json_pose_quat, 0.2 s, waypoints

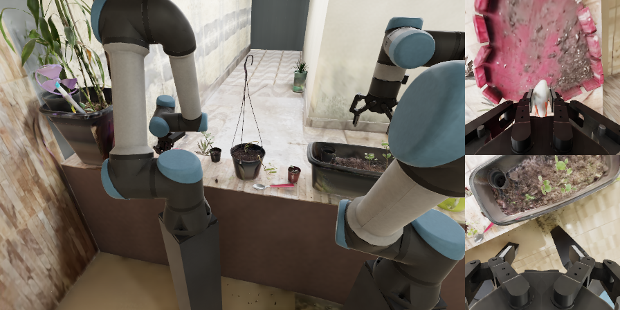R 300 -196 355, -2 -1 -100, -34 -94 1, 85. L 381 623 52, 5 21 -98, -98 22 0, 26. Camera -499 12 712, 80 25 -55, 29 -96 0
{"right": {"position": [0.300, -0.196, 0.355], "rotation": [0.005, 0.985, -0.173, -0.008], "gripper": 0.085}, "left": {"position": [0.381, 0.623, 0.052], "rotation": [0.084, -0.623, 0.775, 0.065], "gripper": 0.026}}

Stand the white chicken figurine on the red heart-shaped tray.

{"left": {"position": [0.379, 0.622, 0.046], "rotation": [0.083, -0.623, 0.775, 0.065], "gripper": 0.000}}
